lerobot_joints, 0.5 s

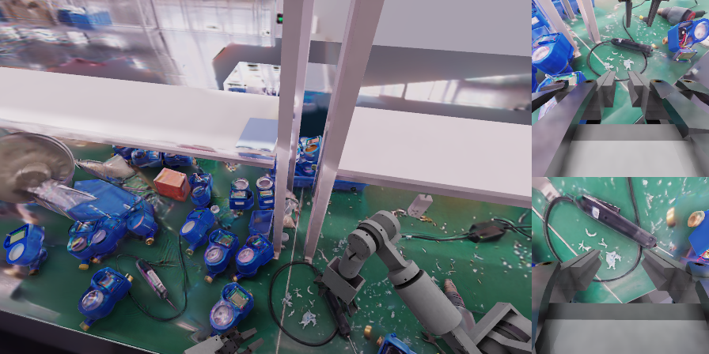R joints 113 -92 -104 -91 11 109 83, 386 -207 135, 1 0 -100, -73 -68 0, 58. L joints 85 83 -3 -99 43 59 -70, 278 24 176, 47 -60 -64, -79 -62 1, 17. Torso joints 88. Base. Camera 106 -2 954, 71 -1 -71, 0 -100 1
{"right_j1.pos": 113.3, "right_j2.pos": -92.2, "right_j3.pos": -103.8, "right_j4.pos": -91.3, "right_j5.pos": 11.1, "right_j6.pos": 109.3, "right_j7.pos": 83.0, "right_grip.pos": 79, "left_j1.pos": 84.8, "left_j2.pos": 82.6, "left_j3.pos": -2.9, "left_j4.pos": -99.5, "left_j5.pos": 42.7, "left_j6.pos": 58.7, "left_j7.pos": -69.6, "left_grip.pos": 23, "t1.pos": 87.9, "forward.pos": 0.0, "left.pos": 0.0, "turn_left.pos": 0.0}

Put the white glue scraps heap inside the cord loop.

{"done": true}
